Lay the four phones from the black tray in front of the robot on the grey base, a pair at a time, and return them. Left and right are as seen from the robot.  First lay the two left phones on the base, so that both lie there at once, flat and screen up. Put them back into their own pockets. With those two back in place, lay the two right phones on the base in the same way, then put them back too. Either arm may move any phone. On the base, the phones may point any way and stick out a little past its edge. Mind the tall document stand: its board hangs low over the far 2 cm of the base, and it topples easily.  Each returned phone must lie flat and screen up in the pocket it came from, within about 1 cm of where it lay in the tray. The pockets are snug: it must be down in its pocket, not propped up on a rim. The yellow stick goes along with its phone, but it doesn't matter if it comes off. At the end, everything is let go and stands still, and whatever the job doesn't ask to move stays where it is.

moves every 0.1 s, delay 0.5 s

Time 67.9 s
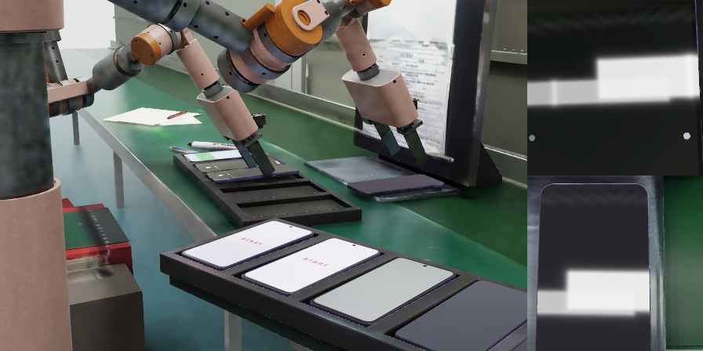C514 R563562549546587518537499407078e495514462 L499572563549586512533494406075e404541601

hold
hold
hold
hold
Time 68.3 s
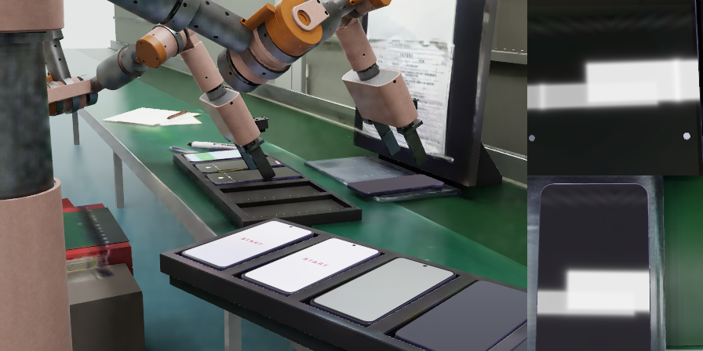C514 R563562549546587518537499407078e495514462 L499573563546587516533500406075e406540599

R499506502 L500500500500500500514
R499512504
R498517504 L500493500
R497520505 L500486500
R497516504 L499474503
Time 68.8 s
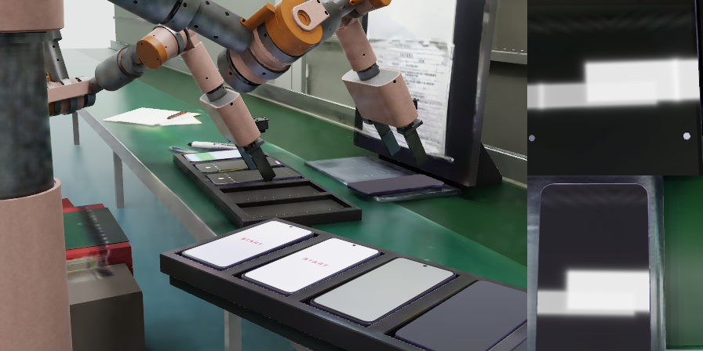C514 R563562549546587518537499407078e495514462 L499574562546587516533500406075e405541597

R498510503 L497466506
R500505501 L488460522
L479458537
L474460546
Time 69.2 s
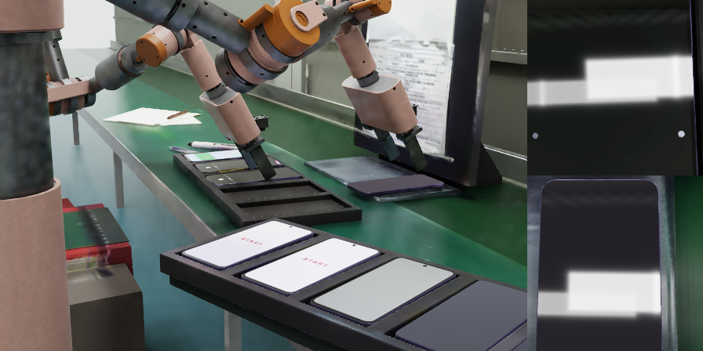C514 R563566550546587518537500407078e494514462 L499572562546587516533500406080e406540597

L472462547
L474465545
L477467541
L481473533
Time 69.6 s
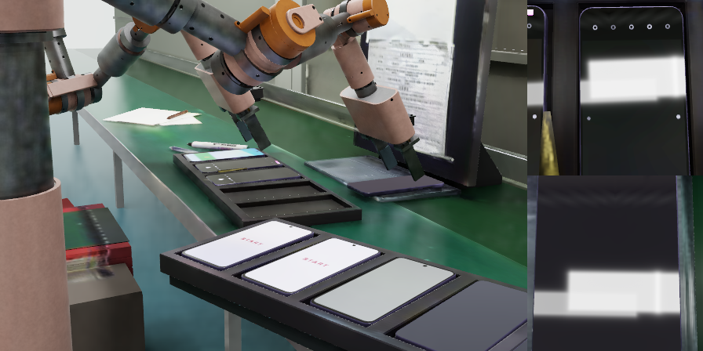C514 R563570551546587518537500407078e493514463 L496557568546587516532500405079e408539599

L485479527
L490486519
L492494508497495502500e495501435
L496498502498496501500
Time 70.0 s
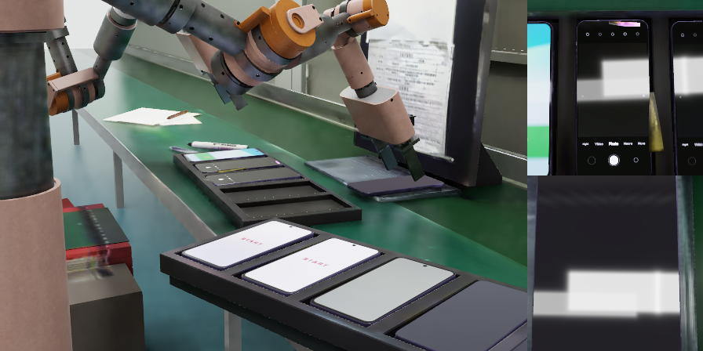C514 R563570551546587518537500407078e493514463 L485542586546587516533500405079e407539606

hold
hold
hold
R499503500
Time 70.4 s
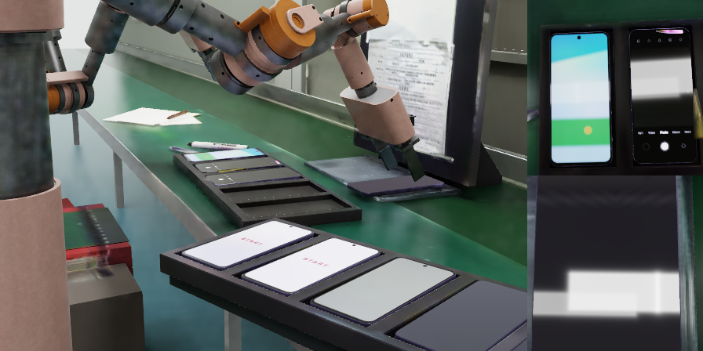C514 R563570551546587518537500407078e493514463 L480534597546587518532502405079e405540592

R499507500
R499507501
R499506501
R499504501
R499504501
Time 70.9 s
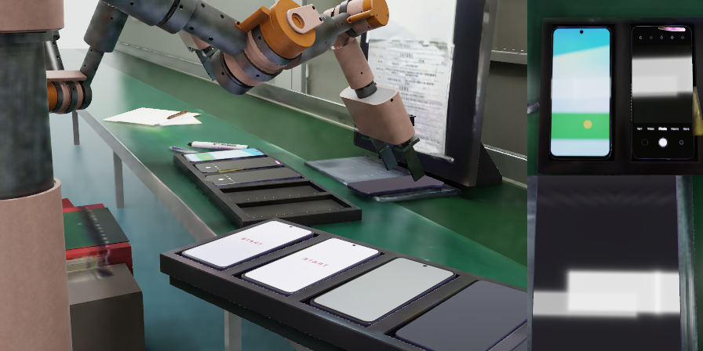C514 R563570551546587518537500407078e493514463 L479534597545588518534502406079e405540588

R500503501
R500503501
hold
hold
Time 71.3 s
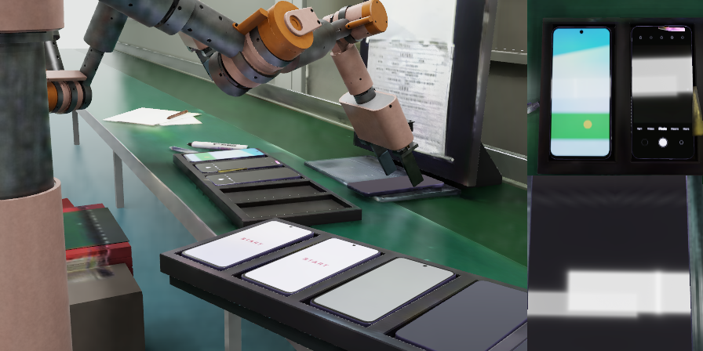C514 R563573551546587518537500407078e492515464 L479534597545588518534502406079e405540588

hold
hold
R500500500501500500479
R500500500501500500480
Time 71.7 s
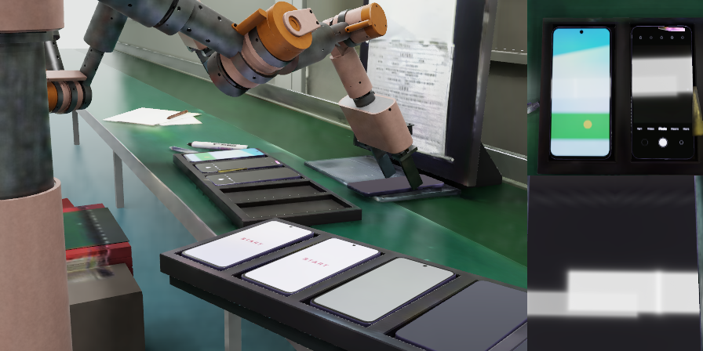C514 R562574552546587518537500407078e492515464 L479534597545588518534502406079e405540588

R500500500500501501483
R500500500500501501483
R500500500500500500483
R500492500
R499484500
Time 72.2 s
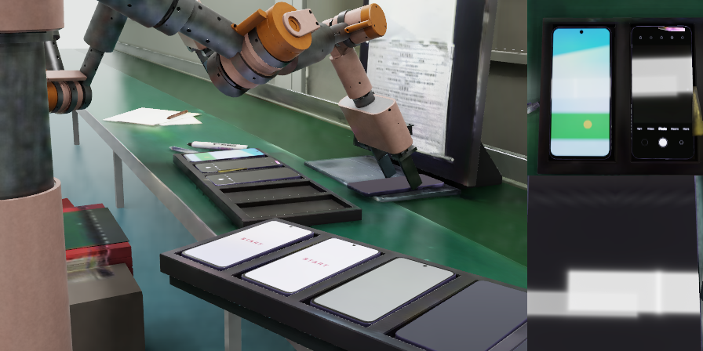C514 R562574552547587518537500407075e492515464 L479534597545588518534502406079e405540588

R491475498
R483468496
R462477491502501500490
R445488487504501500490
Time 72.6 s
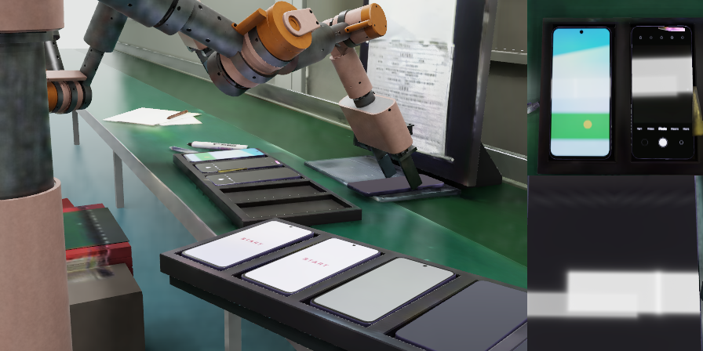C514 R562574552546587518537500407075e492515464 L479534597545588518534502406079e405540588

R435498485504501500490
R436499485504502500490
R439501486503501500490
R444501487503501500490
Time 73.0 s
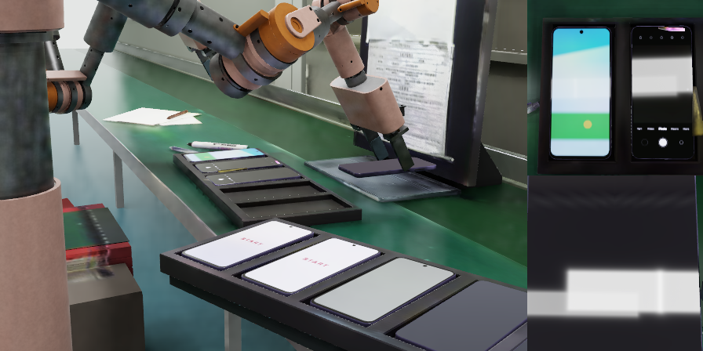C514 R556564550546587518536500407075e491517461 L479534597545588518534502406079e405540588

R452501489
R458502491502500500490
R470508494
R479512496e496505491
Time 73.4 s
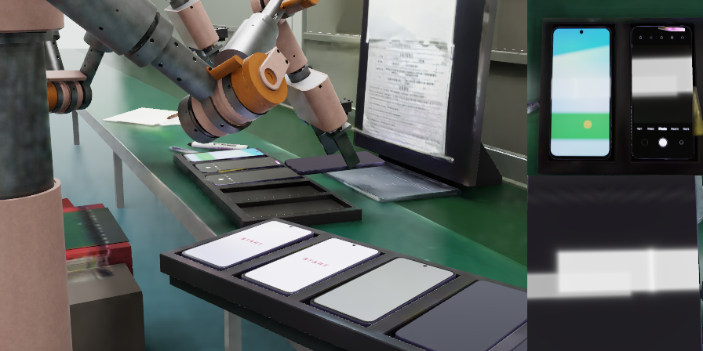C514 R531562544546586522533506406075e482529453 L479534597545588518534502406079e405540588

R490512497e503501493
R498510499
R502505500
hold
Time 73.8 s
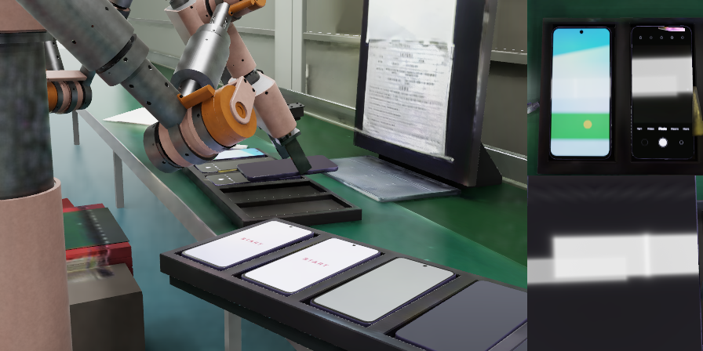C514 R512564540547585524532508406075e474536448 L479534597545588518534502406079e405540588

hold
hold
R500503501
R500507501500499500490
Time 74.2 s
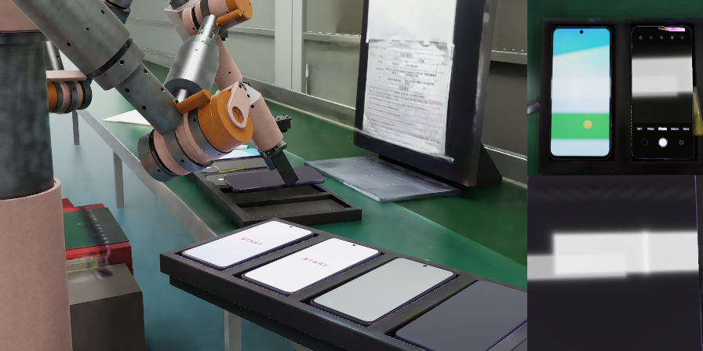C514 R508568539546585524533509406075e473538446 L479534597545588518534502406079e405540588

R499506498
R497505495499500500490
R497504496497500500490e507496501
R498504498495500500490e510494505
R501503500495499499490
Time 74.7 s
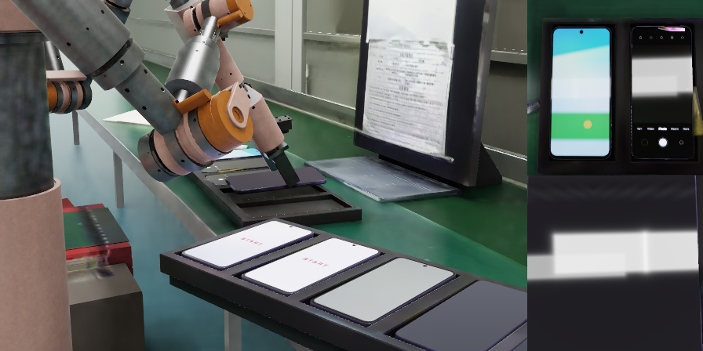C514 R509569539547585524532509406075e473538445 L479534597545588518534502406079e405540588

R501503502495499499490
R501503502496500500490
R500503501
hold
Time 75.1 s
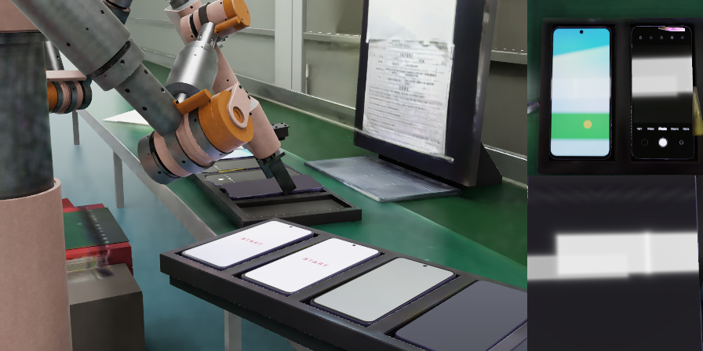C514 R507572538546586522533506406075e473538445 L479534597545588518534502406079e405540588

hold
hold
hold
R500500500500500500514
